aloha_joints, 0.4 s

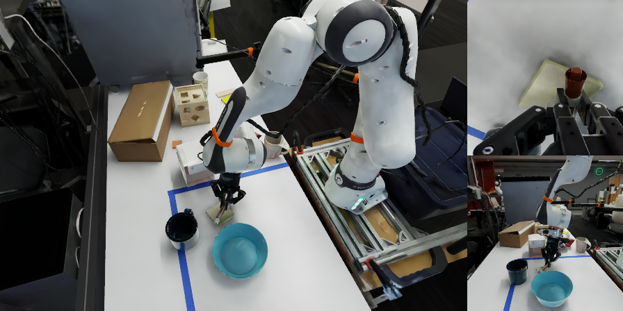R joints -26 21 13 -144 75 164 -136, 430 -87 37, 24 29 -93, -74 68 2, 17. Camera 529 366 871, -18 -62 -76, -96 28 0
[-0.460, 0.372, 0.235, -2.517, 1.318, 2.863, -2.367, 0.19]

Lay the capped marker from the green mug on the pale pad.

[-0.462, 0.409, 0.236, -2.479, 1.339, 2.870, -2.395, 0.40]
